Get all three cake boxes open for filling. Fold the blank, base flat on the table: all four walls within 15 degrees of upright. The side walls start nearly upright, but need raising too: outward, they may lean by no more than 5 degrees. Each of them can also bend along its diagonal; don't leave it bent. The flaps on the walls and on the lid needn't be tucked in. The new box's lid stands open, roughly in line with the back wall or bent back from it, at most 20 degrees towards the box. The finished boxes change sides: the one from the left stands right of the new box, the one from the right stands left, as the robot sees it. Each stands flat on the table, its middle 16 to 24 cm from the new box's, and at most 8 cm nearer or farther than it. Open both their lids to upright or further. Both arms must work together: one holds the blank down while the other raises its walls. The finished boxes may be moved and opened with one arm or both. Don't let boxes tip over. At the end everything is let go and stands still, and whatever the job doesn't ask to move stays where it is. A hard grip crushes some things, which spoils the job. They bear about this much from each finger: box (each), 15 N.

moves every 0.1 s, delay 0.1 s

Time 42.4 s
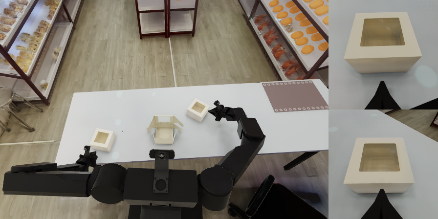C556 R570790441432554549558499582000e603718358 L385796367515559580598501481000e353698307

R494514498 L503498517504499499500
R495509499 L504495517504500499500
R495508499 L506496516504500499500
R495508499 L505496514503500499500
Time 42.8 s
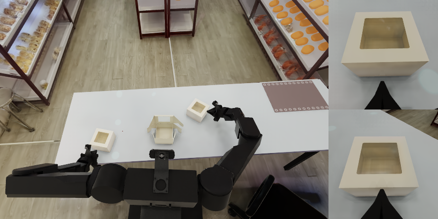C556 R568792442432555549558499582000e600719360 L385797370515558580598501481000e352701306

R495507498 L505496513503500498500
R496506498 L504495513504500499500
R495505498 L504495513503499499500
R494504498 L505495511503500499500
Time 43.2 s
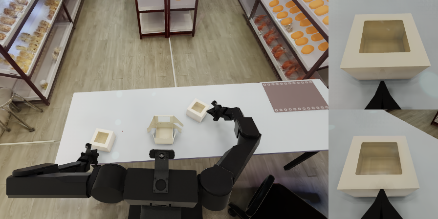C556 R568792442433556549558499582000e600719360 L385797371515558580598501481000e352702305

R495503499 L505493511504500498500
R495502498 L505493510503500498500
R495501498 L504492511503500499500
R495501498 L505491511503500499500
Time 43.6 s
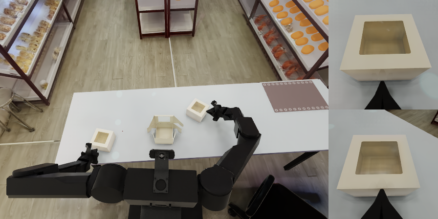C556 R567793442433556548558499582000e600719361 L385797372515558580598501481000e352702305

R495500498 L505491511503500499500
R495499498 L506491510503500499500
R495498498 L505490510503500499500
R497497499 L507490510503500498500
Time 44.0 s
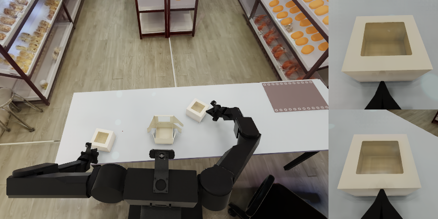C556 R567793442433557548558499582000e600719361 L385797373514558580598502482000e352702305

R498496500 L508489510503501498500
R499495500 L508488511503501498500
R499494501 L506488511503501499500
R499494501 L506487511503501499500
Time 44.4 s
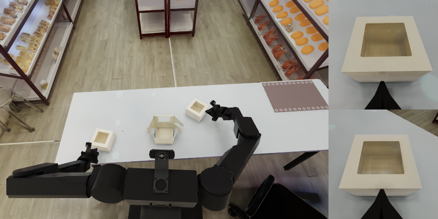C556 R566793442433557547557500582000e600719361 L385796373514558580598501482000e352702305

R499495501 L506487511503501499500
R499495500 L506487511503500499500
R499495500 L506487511503500499500
R499494500 L507488510503501498500
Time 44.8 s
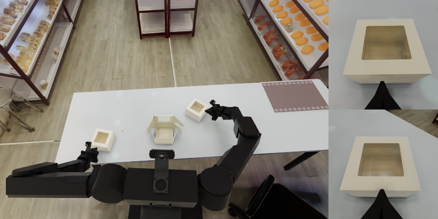C556 R565792442433557547557500582000e600719361 L385795373514558580598501482000e352701305

R499494500 L506487510503501498500
R501495500 L505488510503501499500
R502496500 L506489510503501499500
R509497496 L506490503504501499500
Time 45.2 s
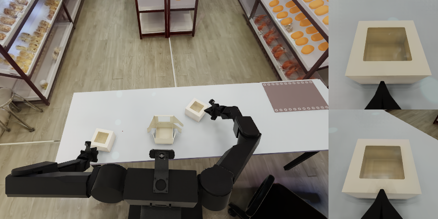C556 R563791443432557547557500582000e600719361 L385795374514558580598501483000e352700306

R514497494 L505490498504501499500
R516498493 L505494495
R516501494500501500500 L505500493
R512504493500501501500 L506504492
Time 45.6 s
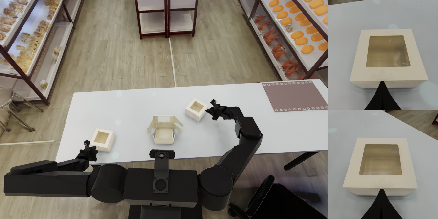C556 R566790442432556548557500582000e601718360 L384791374514554583598502482000e353698307

R511507494 L506504494501501498500
R510509495500501500500 L506505497
R510512495500501500500 L505508499502500499500
R510516495500501500500 L504509500
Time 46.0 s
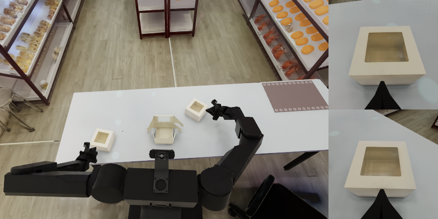C556 R566789442431553549557499582000e601718359 L385792373515553583598501482000e353698307

R507516494 L505509499
R504512495 L504505500
R499509495 L504503501
R499508495 L504503501
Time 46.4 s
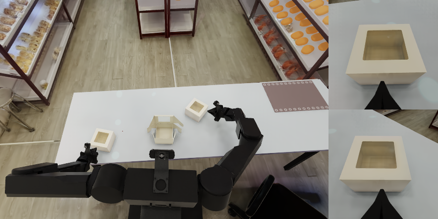C556 R569791442431552550558499581000e601719359 L385794372515553584598501482000e352700306

R499508495 L504502501
R498508495 L503501501
R498507496 L502500502
R498503498
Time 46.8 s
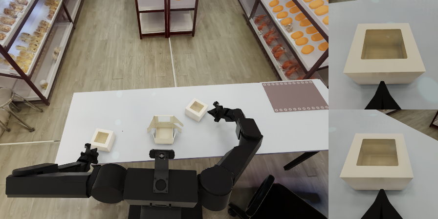C556 R569792441431553550558499581000e601720359 L386794372515553584598501482000e352701306

R499501499
hold
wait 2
R497503501499501499500 L500502503
R493505502498502498500 L500504505498501500500
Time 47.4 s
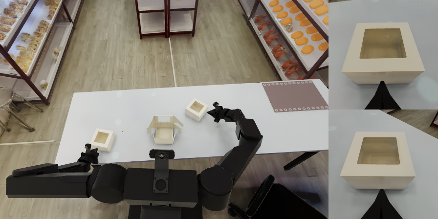C556 R569793440432554549558499581000e601720359 L386795372515553583598500482000e352702305

R491503500 L500503504
R487501500 L500498507
R490502501500500500500 L500498507500500500500
R492501502 L501498507
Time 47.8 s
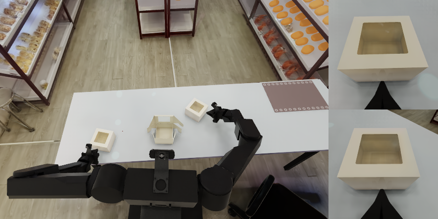C556 R568795441434556550559499580000e601721359 L386797372516556581598500481000e352703305

R492499501 L500496508
R493498502 L500496508
R494498503 L501495509
R495497503 L501495508
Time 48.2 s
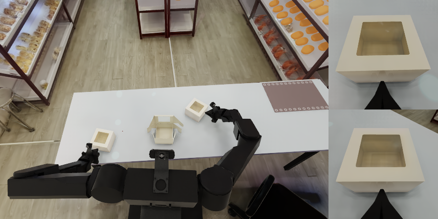C556 R566796441434557549559499581000e600721359 L386798373516557581598500481000e352704305

R496496503 L501494508
R497495503 L501494508
R498494503 L501493508
R497493503 L501493508
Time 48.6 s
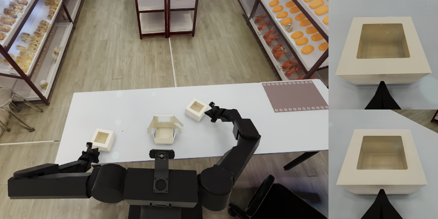C556 R565796441434557549559499581000e600721360 L386797374516557581598500481000e352704305

R497493503 L501495506
R498493503 L501495506
R500494503 L501495505
R500494503 L501495505
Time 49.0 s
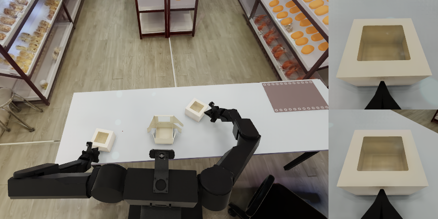C556 R564796441434557549559499581000e600721360 L386797374515557581598500481000e352704305

R500494503 L501496504
R500496502 L501498502
R500496501 L501498501
R500497501
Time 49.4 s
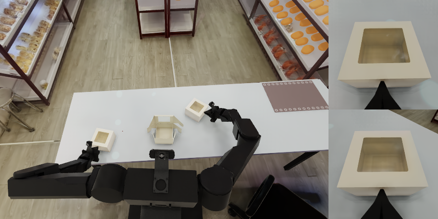C556 R564795442434557549559500580000e600721360 L386796375516556581598500481000e352704305

R501497501
R502497502
R502498502
R502498501
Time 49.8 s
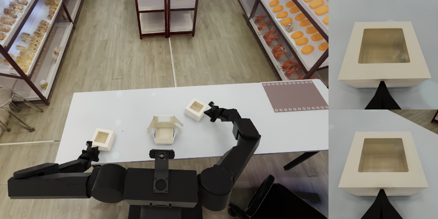C556 R563795442433556549559500581000e600721360 L386796376516556582598500481000e352704305

R502500500
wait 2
R500499501 L500499501
R500498501 L500498501
R500497501 L500497502
R499497501 L501497502
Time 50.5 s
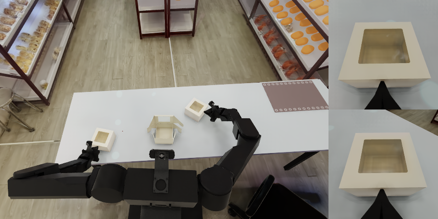C556 R563794442433556549559500581000e600721360 L386796376516556582598500481000e352704305

R498498500 L502497501
R498497500 L502497501
R498497500 L503496501
R499497500 L502495501
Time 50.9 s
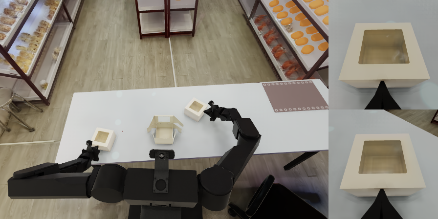C556 R563793443433556549559500581000e600721360 L386795376516555582598500481000e352704305

R500498500 L502495501
R500498500 L501494501
R500497500 L501494502
R500497500 L501494502
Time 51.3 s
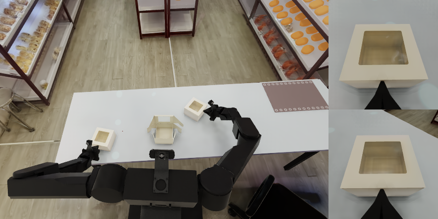C556 R562792443433556549559500581000e600720360 L387794377516555582598500481000e352703305

R500497500 L501494502
R501497499 L501494501
R501497499 L501494502
R502497499 L501494502
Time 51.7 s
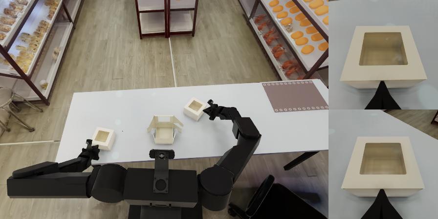C556 R561791443433556549559500581000e600720360 L387793377516555582598499481000e352702305

R504497500 L501494502
R505497500 L501494501
R505498499 L501495501
R505500499 L501496500
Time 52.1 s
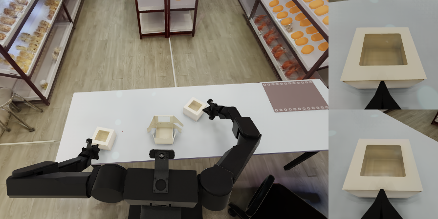C556 R561790444433556549559500581000e600719360 L387792378516555582598499481000e352702305

R505501498 L501497500
R505501499 L500497500
R505501499 L500498500
R505501499
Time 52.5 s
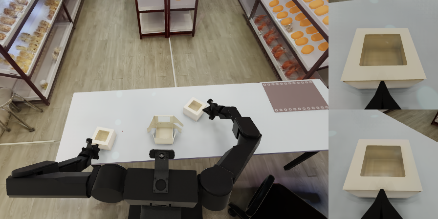C556 R561790444433556549559500581000e600719360 L387792378516555582598500481000e352701305

R504501499
R502501499
hold
hold
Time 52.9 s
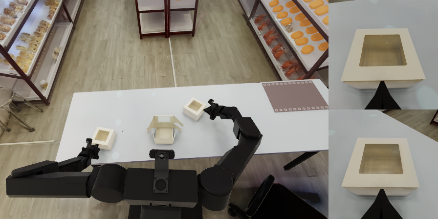C556 R562790443434556549559499581000e601719360 L387792378516555582598500481000e352701305

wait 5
R503503498500502501500 L499502495
R505506495500503501500 L498504490501500500500
R504510494501502502500 L499511490501500500500
R502517494 L500519492500500500500
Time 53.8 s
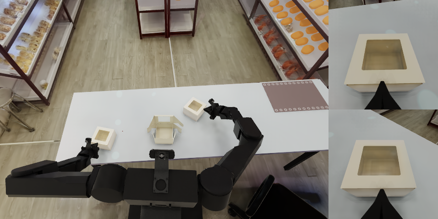C556 R563789444434554552561499579000e602719359 L387789379516552584598500481000e352700305

R500515497 L500519491
R500509500 L499518491
R494506502 L499512495
R489505502 L499512498
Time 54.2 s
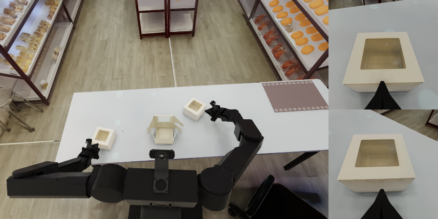C556 R565792443434553553563499578000e602721358 L387791379517551584598500480000e352702305

R487504503500499501500 L500510501
R486502504 L500508501
R488502503 L500504503502500500500
R490501503 L499503502
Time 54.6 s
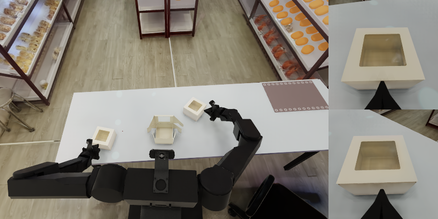C556 R563792444434553553563499578000e601721359 L387793378516553583598500481000e352703305

R489499503501498502500 L499504501
R488497503 L499503502501499499500
R489498504501499502500 L499501503503499499500
R489497503502499502500 L499500504504499499500
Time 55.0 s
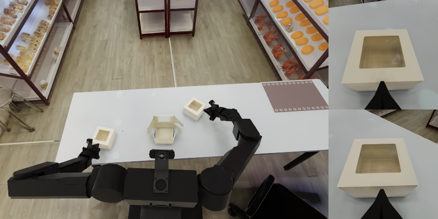C556 R562791444433551553562500578000e601721359 L388792379517551584598501480000e352703305

R489497504502499503500 L499501503503499499500
R489497503502499503500 L499502503503499499500
R487497504504499506500 L499501504507499499500
R486497504506498509500 L499500505511498498500
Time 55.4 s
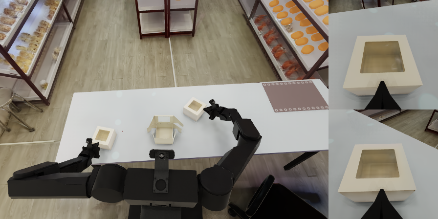C556 R561789446431546556563500578000e601721359 L388790381518547587598501480000e352704304

R487501503506499508500 L500501505511499498500
R488503502505500508500 L500502504510499498500
R487497503505499508500 L498497506510499498500
R485493506505499507500 L499495508510499498500
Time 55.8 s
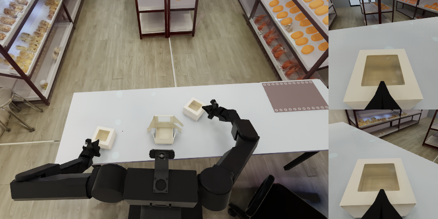C556 R559785447426530560563500578000e599723360 L389786384519531593598500480000e352708303

R480484509503499504500 L500486512505499499500
R476477510500498500500 L502479516
R469468514498498498500 L504470526497499500500
R465459521498498496500e494485509 L507465532494501501500
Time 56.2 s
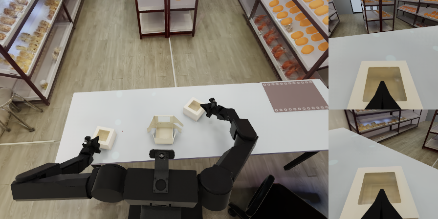C556 R555781450426529560563501578000e598723361 L389781389518528594598499482000e352708303

R462465522497498494500 L508467536493501502500
R457474522495498494500 L508476535491501502500
R461483515496496494500 L508484526495500500500
R463488518497497493500 L508492529495500500500
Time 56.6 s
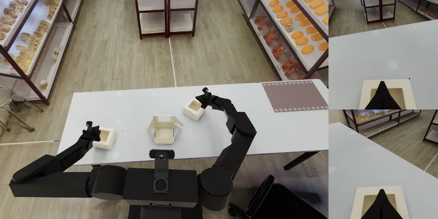C556 R544770458429541557563501578000e594718365 L390770402517542589598501481000e352705304

R471497522494500490500 L509504531489500500500
R476498518496500493500 L505500528495498498500
R473497516498499496500 L501505524497498500500
R478503515497500495500 L500513523494499501500
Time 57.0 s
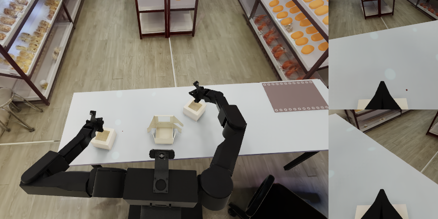C556 R535768465432551553562500579000e583714372 L394766412517551585598501480000e354715307

R486504513498501496500 L504510520498499498500
R488498507 L501509508
R502500489498500497514 L505515486494499501514
R509504475496500494511 L511517472491499502511
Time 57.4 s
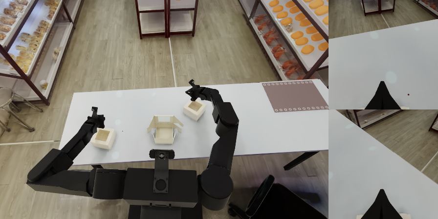C556 R531770468436556552563500578001e578714375 L395767417515553583598500482001e355719310

R507504460496496494509 L523515464490502501509
R507509460495498493512e541508477 L525518460488503501512e498494490
R500513456493496494512e533511479 L523518461488503501512e498497492
R496512458494496495508 L522517463489502501508
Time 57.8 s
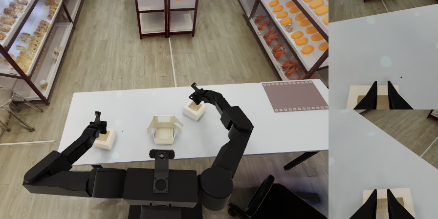C556 R537771456443566548564499577018e592713367 L400772405514564575598500482018e354717308

R500517470495497493509 L516518473491501502509
R501520479495498494508 L512522480491502502508
R500525485495499494505 L510528483491501500505
R499520488496499496500 L507520489495501500500
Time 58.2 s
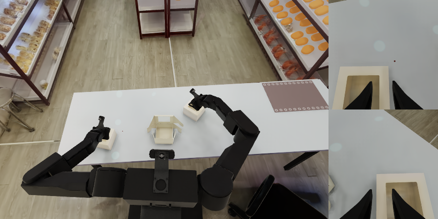C556 R537775447447573543562499578029e598715363 L403775398512572568598501482029e354716307

R499517493497499497507 L507520494495501499507
R500516497498499497507 L507522495494501499507
R500518498497499496500 L506523497495500499500
R500519499497500496500 L501520499497499500500
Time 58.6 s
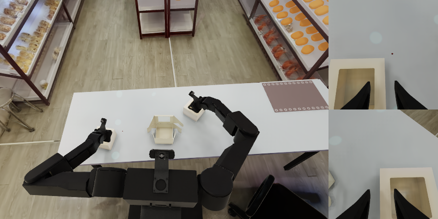C556 R537779445449576540562500578035e598716363 L405780394512577563598500480035e354718308

R496517499498500497500 L500516500497499500500
R491516497498498497500 L501516500497499500500
R493516497498498497500 L502516501497500500500
R494516499498499497500 L502517500497500500500
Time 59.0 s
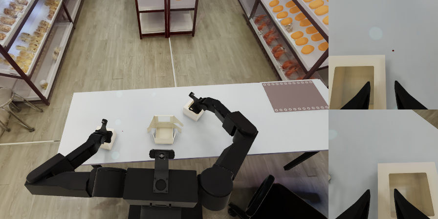C556 R539783444452579539563500578035e597717364 L405784394512579560598500481035e355720308

R494513498498499498500 L501513500
R494510498 L502510500
R494508498 L502509500
R494508498 L502509500
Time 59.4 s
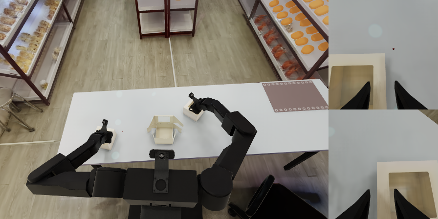C556 R539785445453580538563500578035e595717364 L405786394511580559598501481035e355721309

R493508498 L502509500
R493508498 L502509500
R494506498 L502506500
R498503499 L500503500
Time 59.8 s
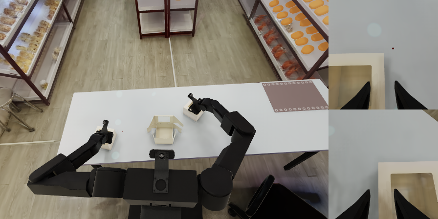C556 R538786444453580537562500578035e595718365 L405787394511580559598500481035e356723309

hold
hold
hold
hold
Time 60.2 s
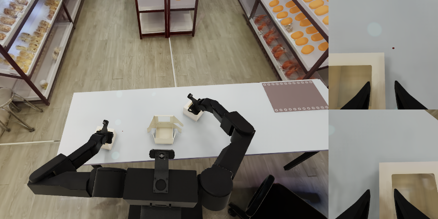C556 R537787444454581537562500578035e595718365 L405788394511580558598500481035e356722309

hold
R514499498503500504491 L491499489505500499491
R529498496506500508491 L482498477510500498491
R532500496504502505495 L480505471502500501495
R544498499504504504492 L480497474503501502492
R537493499507501508491 L484489479511501498492
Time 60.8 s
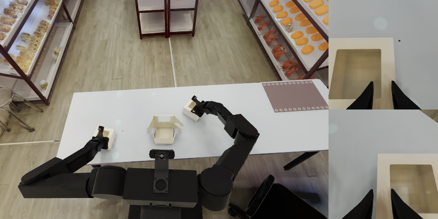C556 R542788442447576539560500580026e598719362 L399791388511576564598501482026e354715305

R530496499504502505495 L483499473502501502495
R541500499503505505492 L482498475503501502492
R541495499506503509492 L486492477511501498492
R536497499504503505500 L484502473
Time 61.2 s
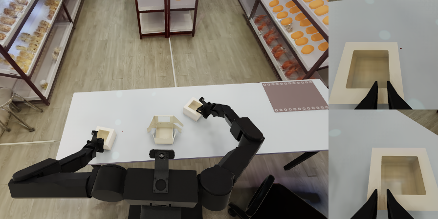C556 R550786441440566544559500581013e603719357 L395786385515562577598499482014e352704304

R540501501503505503493 L486505477501501501492
R535498500506502507493 L487502480508501498492
R528509501504503504500e503511493 L484517481
R523520504500505500500e498513498 L486524492497499503500
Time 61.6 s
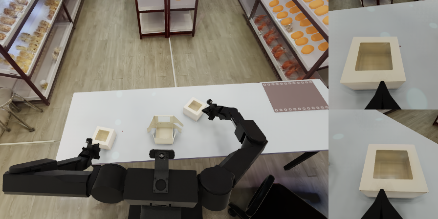C556 R560787439433556548558500581000e606721354 L390787375518553583598499480000e353696307

R509518505500503501500 L495519504
R500515507 L501519504
R493510505 L499511507
R493506504 L497501512
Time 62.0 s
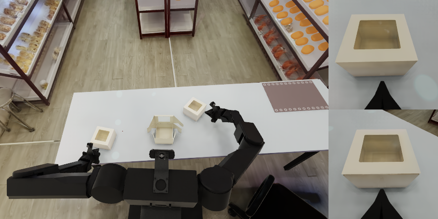C556 R564794441435556551561499579000e604725354 L388797372516557581598500480000e352703304

R497503504 L498497514
R496499506 L500495514
R493498506 L501495514
R494497505 L500495510
